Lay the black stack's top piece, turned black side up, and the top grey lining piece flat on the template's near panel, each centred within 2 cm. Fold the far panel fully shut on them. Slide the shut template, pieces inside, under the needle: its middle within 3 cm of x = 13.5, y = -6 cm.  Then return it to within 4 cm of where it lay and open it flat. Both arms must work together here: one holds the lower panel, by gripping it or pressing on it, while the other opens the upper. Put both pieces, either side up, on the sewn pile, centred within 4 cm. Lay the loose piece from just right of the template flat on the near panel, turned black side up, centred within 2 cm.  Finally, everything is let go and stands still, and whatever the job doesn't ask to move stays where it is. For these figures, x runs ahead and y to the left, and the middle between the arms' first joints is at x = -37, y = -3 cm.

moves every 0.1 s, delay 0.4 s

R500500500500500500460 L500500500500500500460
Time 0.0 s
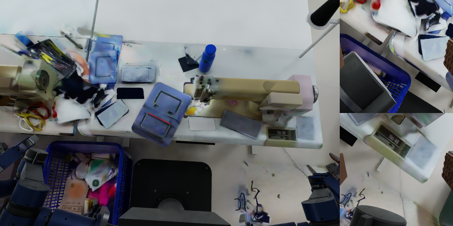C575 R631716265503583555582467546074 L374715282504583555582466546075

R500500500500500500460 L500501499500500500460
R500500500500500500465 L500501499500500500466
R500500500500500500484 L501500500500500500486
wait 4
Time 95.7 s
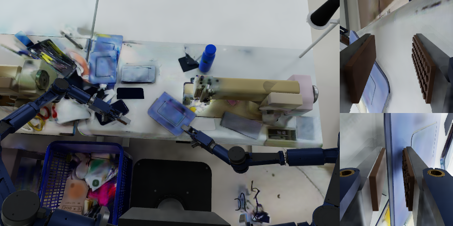C575 R518787309439556556459417537014 L451782314578550462449585508030

R507500505
R506500505500502500500
R506500505500503500500
R505500504
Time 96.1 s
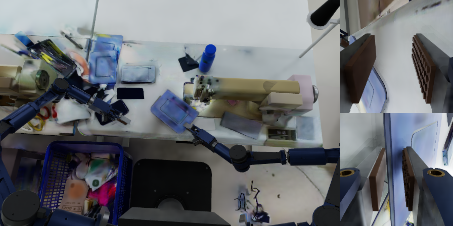C575 R521787312441556558460417539014 L451782314578550462449585508030

R504500504500502501500
R504500504
R503500502499502500500
R504500502
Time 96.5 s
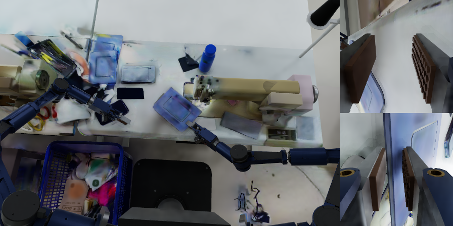C575 R523787314443556560461417540014 L451782314578550462449585508030

R503499503
R503500503500501500500
R503500502
R502500501500501500500
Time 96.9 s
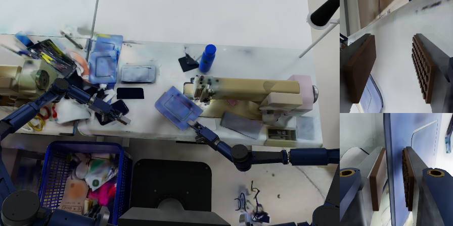C575 R525787315444556561462417541014 L451782314578550462449585508030

R502500502
R501500501500501501500
R502500501
R502500501
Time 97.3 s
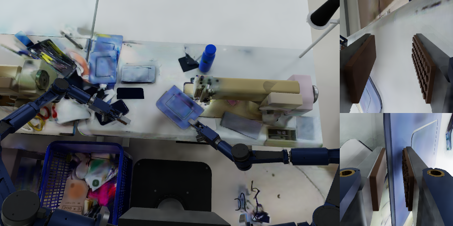C575 R526786316445556562462417541014 L451782314578550462449585508030

R502500502500501500500
R502500502
R501500501499501500500
R502500501
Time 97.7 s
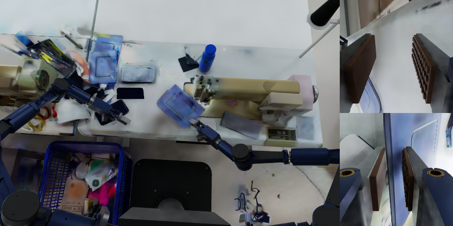C575 R527787317446556563463417542013 L451782314578550462449585508030

R501500501
R502500501500501501500
hold
hold
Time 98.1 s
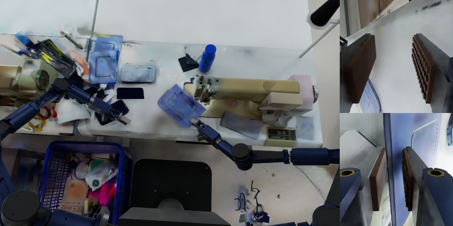C575 R527787317446556563463417542013 L451782314578550462449585508030

hold
hold
hold
R495500497500499500500 L503497496
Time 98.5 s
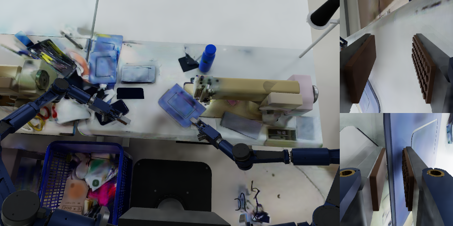C575 R528786318446556564464417542013 L451782314578550462449585508030

R491500493500498500500 L505493492
R490500491500497500500 L506491490
R490500491500497500500 L505492491
R490500491500497500500 L504493490498498501500
R489500491500496500500 L503494489496496501500
R489500491500496500500 L500496488494493501500
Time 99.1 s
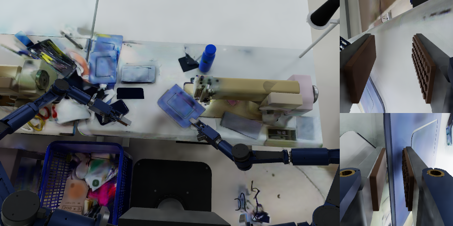C575 R527786317446556563464417542013 L452780312578550462449586508030

R489499492500497500500 L499498487492491502500
R490499492500497500500 L498498487491490502500
R490500491500497500500 L497498487491489502500
R490500491500497500500 L496499487491489502500
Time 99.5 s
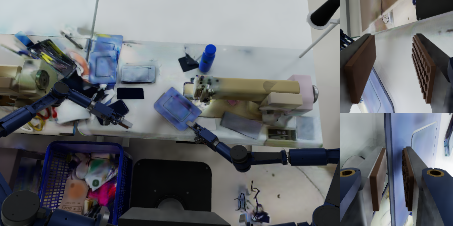C575 R523786313443556560461417540013 L454777308579549463448585503030

R489500491500497500500 L497499486490489502500
R489500491500497500500 L496500487489488503500
R489500491500496500500 L495500489488487503500
R490500491500496500500 L494501493488486502500
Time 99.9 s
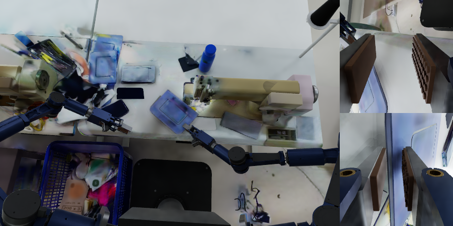C575 R518786310440556558460417539013 L453777302583547470447583483030

R490500491500497500500 L494503496488486503500
R489500491500497500500 L493505499488486503495
R489500491500497500500 L493505502488486502495
R490500491501497500500 L493505503487486503492
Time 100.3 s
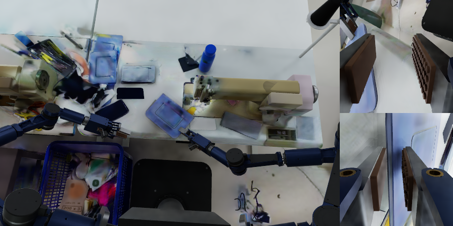C575 R514786305437556554458417537013 L452776298586546478449576460030

R489500491501496500500 L493505503488487503492
R489500491500496500500 L493505504488487503492
R490500492500497500500 L493505504488486503493
R490499491500497500500 L493505503488486503493
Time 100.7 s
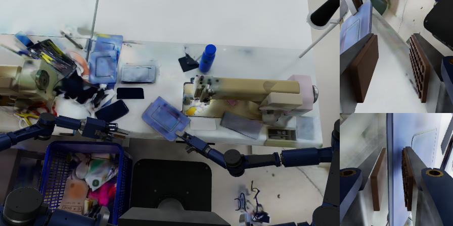C575 R509786301435556552457417535013 L449778298588546488457565437025

R489499491500496500500 L493505503488486502494
R490500492500496499500 L493505504488487502495
R491500492 L493505503489487503500
R493500495500498500500 L496503502494492502500
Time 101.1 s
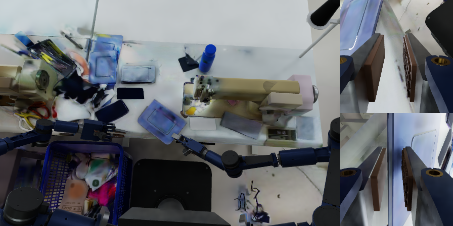C575 R505786298433556549455417533013 L447780300587549497470550419014

R494500495 L496502501494493501496
R494500495501498500500 L496503502493492501500
R493499493 L496503502493493502500
R494500494500498500500 L498502501496496501500
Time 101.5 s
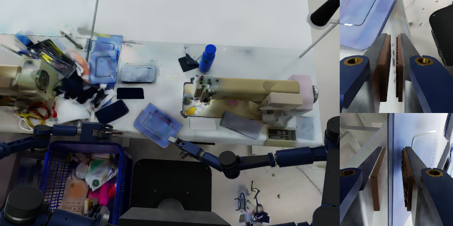C575 R501786294431556545453417531013 L444782301585552505484535408004

R494500495
R495500496500498500500 L500500500500500500506
R495500496
R497500498
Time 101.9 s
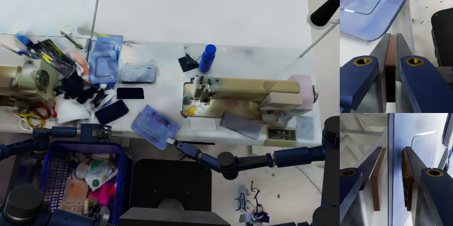C575 R499786292430556544453417529012 L443784302583554509494526404000

R498501498501499501500
R498503498
R499504498501499501500
R498503498
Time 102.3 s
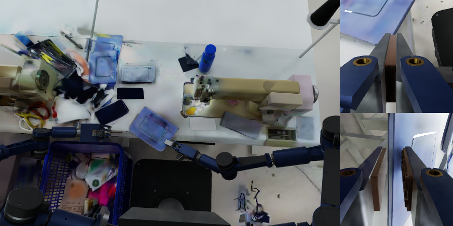C575 R497786290429556542452417529012 L442784302583554509494526403000

R499503498501499501500
R499502498
R499502499
R500502500501500501500
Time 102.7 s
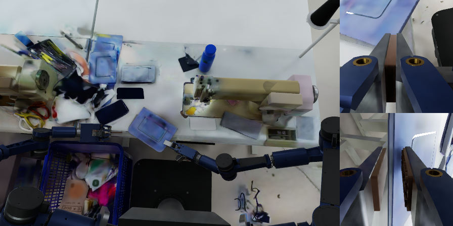C575 R496787290427554542453416527012 L442784302583554509494526403000

hold
R500503499501500501500
R500502500
R500503500500499501500
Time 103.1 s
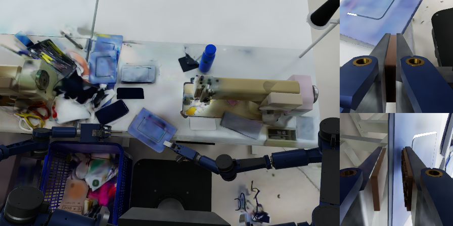C575 R496788290427553542454415526012 L442784302583554509494526403000

R500502500501499502500
R501503500
R501503499501500501506
R500502500
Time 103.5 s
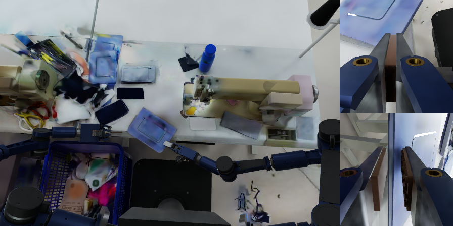C575 R495789289425551542455414525012 L442784302583554509494526403000

R500502499
R500502500
hold
hold
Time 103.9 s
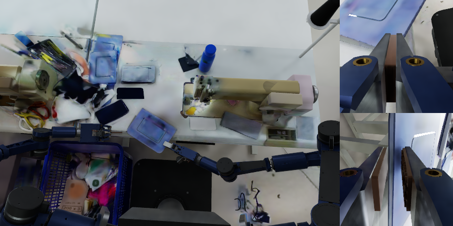C575 R495790289424549543457413524012 L442784302583554509494526403000

hold
hold
R500501499501501501500
R501501500501502502500
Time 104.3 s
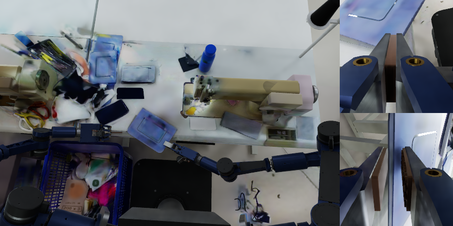C575 R496791289424549543457413524012 L442784302583554509494526403000

R501502499
R501502499501502501500
R501502499501503501500
R501502499
R501502499500502501500
R501502500501503502500
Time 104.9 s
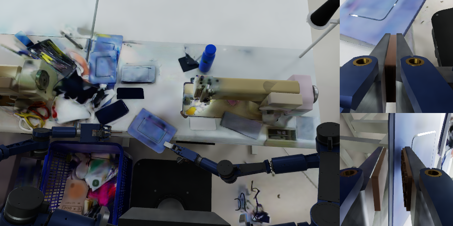C575 R496791289424547545459412524012 L442784302583554509494526403000

R500501499501501501516
R500501499500500500516
R500500500500500500513
hold
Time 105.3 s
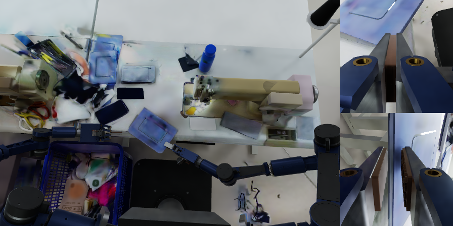C575 R496792289425546547461411524012 L442784302583554509494526403000

hold
hold
hold
hold
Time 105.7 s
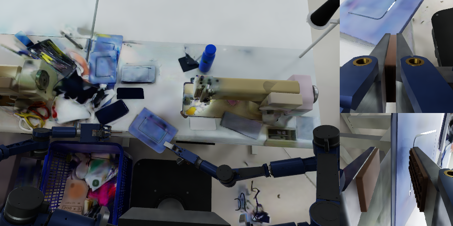C575 R496792289425546548461411525025 L442784302583554509494526403000

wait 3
R504499498
R507498495
R506499497
R506499498
R507497497499501499500
R507497497
R505494501499501498500
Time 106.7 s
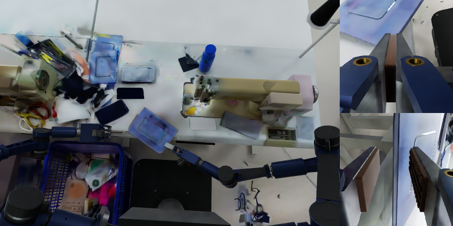C575 R498792288425546548461411524025 L442784302583554509494526403000

R504492505498501496500
R503490507497501496506
R502490508497501496506
R500495506499501497505
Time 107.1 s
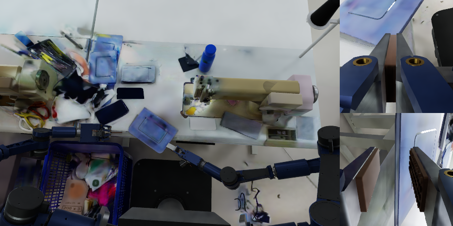C575 R500791287426547548461412526025 L442784302583554509494526403000

R499499503
R498501501
R498501501
R498501501
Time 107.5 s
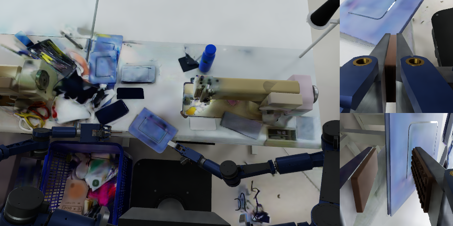C575 R502788289430553547456415530029 L442784302583554509494526403000

R499501502
R499501502
R498501501
R498501501
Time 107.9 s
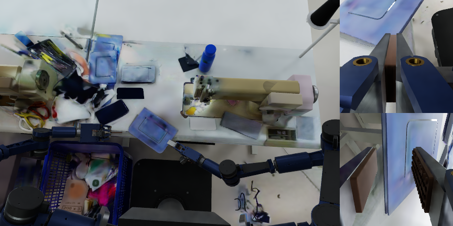C575 R501788290430554548456416530030 L442784302583554509494526403000

hold
hold
hold
hold
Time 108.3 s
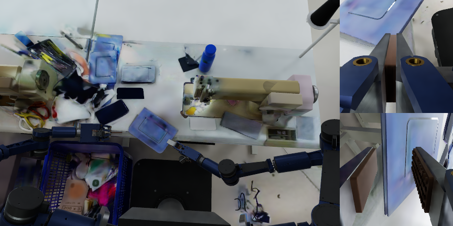C575 R501788290431554548455416530030 L442784302583554509494526403000

R500500500499500500495
R500500500499500500495
R500499500500500500492
R500500500500500500492
R500500500500500500494
hold
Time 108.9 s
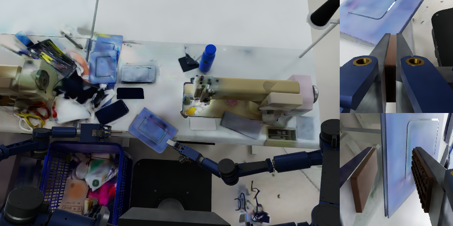C575 R500788290430554547456416530028 L442784302583554509494526403000

hold
hold
hold
hold
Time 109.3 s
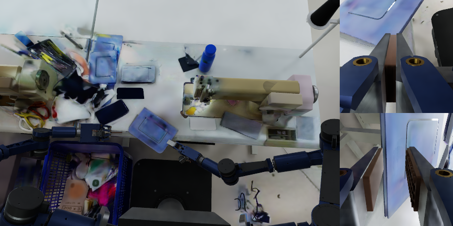C575 R500788290430554547456416530019 L442784302583554509494526403000

hold
R499501500
R499501501
R498501501
R498502501
R498502501
R498501501
R498501501
R498501501
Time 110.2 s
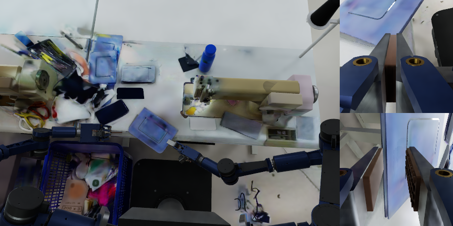C575 R500789291431554548455416530019 L442784302583554509494526403000

R498502501
R498502501
hold
hold
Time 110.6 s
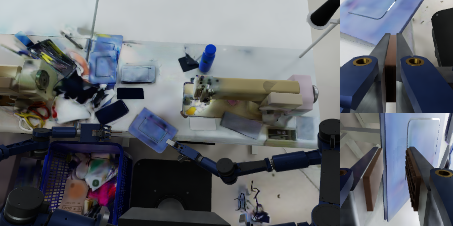C575 R499789291431554548455416530019 L442784302583554509494526403000

hold
hold
R500500501500500500495
R500500500500500500495
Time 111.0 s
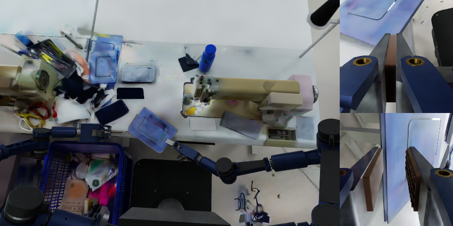C575 R499789292431554548455416530019 L442784302583554509494526403000

R500500500500500500495
R500500500500500500495
R500500500500500500495
R500500500500500500495
R500500500500500500495
R500500500500500500495
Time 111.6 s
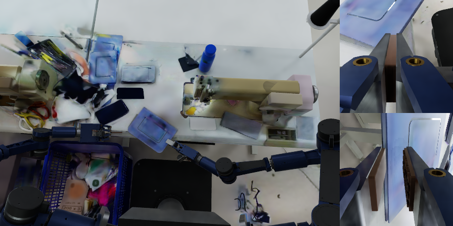C575 R499789292430554548455416530014 L442784302583554509494526403000

hold
hold
hold
hold
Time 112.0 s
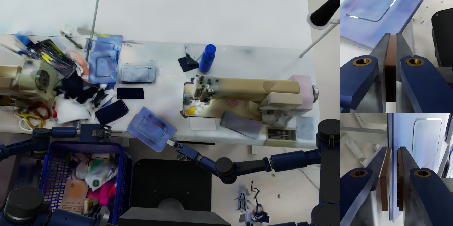C575 R499789292430554548455416530003 L442784302583554509494526403000

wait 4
R501497500496500502500
R501493501492500505500
R502492504492500506500
R502493504492500506500
R502493503491500506500
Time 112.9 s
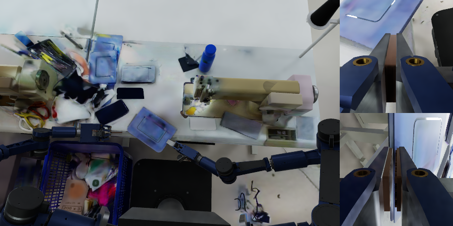C575 R498789291430554547456416531002 L442784302583554509494526403000

R503492504492500505500
R503492505492500505500
R503493505491500506500
R503494504492500506500
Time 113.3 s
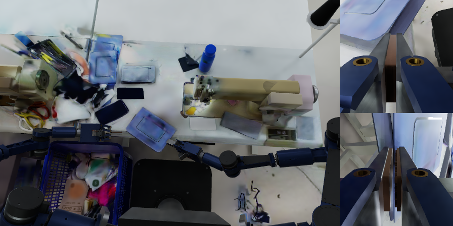C575 R499786292425553539463417542002 L442784302583554509494526403000

R503494505493501505500
R502496503496500503500
R501499502
hold
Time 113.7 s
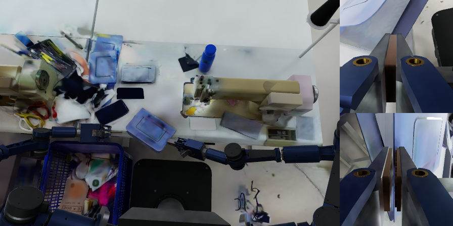C575 R499783292420551532470421553002 L442784302583554509494526403000

hold
hold
hold
L505501501
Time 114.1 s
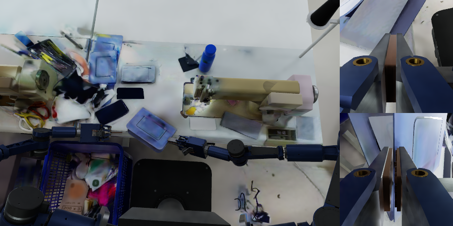C575 R500782293418550529473423557002 L442784302583554509494526403000

L510503501
L508501500
L507501501
L509502502
L509502501
L508502500
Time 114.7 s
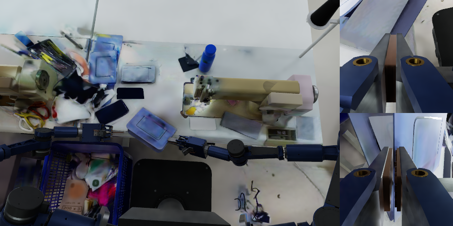C575 R500782293418550529473423557002 L444784303583555510494526404000

L508501500
L507501501
L506501501
L505501501
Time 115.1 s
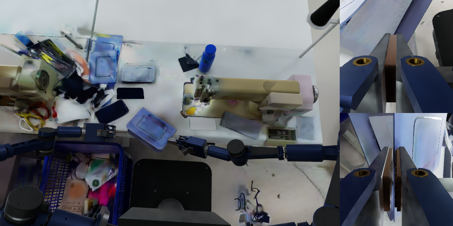C575 R500782293418550529473423557002 L448785303583555509494526404000

L505501501
L505501500
L505501500
L504501501
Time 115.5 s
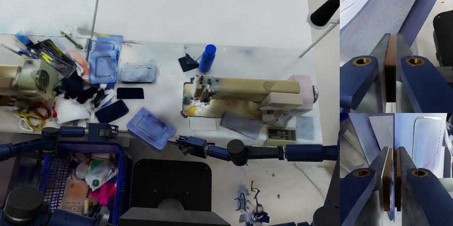C575 R500782293418550529473423557002 L450786303583555509494526404000

L503501500
L502501500
L502501500
L502502500
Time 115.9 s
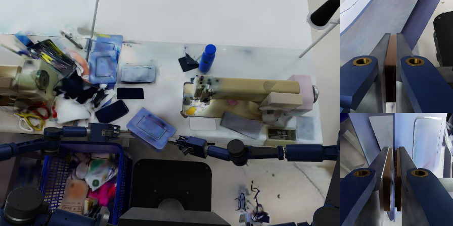C575 R500782293418550529473423557002 L452786303583555509494526404000

L502502501
L502501500
L502501500
L501502500
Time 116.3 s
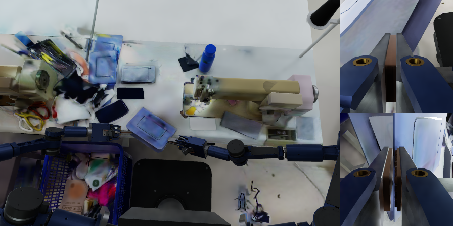C575 R500782293418550529473423557002 L453787303583554509494525403000

L501502500
hold
L501502500
L501502501
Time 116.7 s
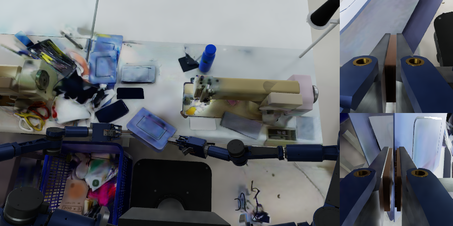C575 R500782293418550529473423557002 L454787303583554509494525403000

L501502500
L501502500
L501502500
hold
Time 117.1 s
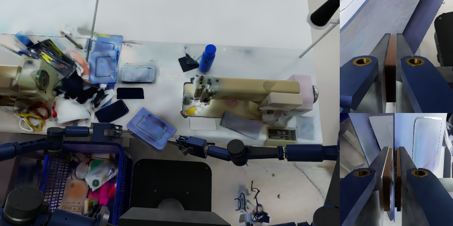C575 R500782293418550529473423557002 L455788303583554509494526404000

hold
hold
hold
L500501500
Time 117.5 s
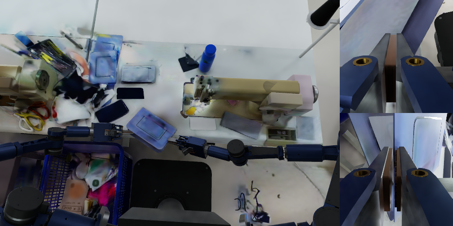C575 R500782293418550529473423557002 L455788304583554509494526404000

L500502500
hold
hold
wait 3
L500501500
